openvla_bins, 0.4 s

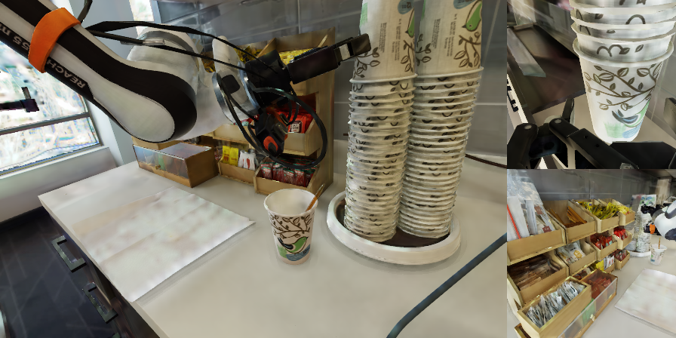R 154 -180 358, 92 -28 -29, 15 -42 90, 87. Camera 335, -11 -91 -39

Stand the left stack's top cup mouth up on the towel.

138 125 125 128 128 128 255
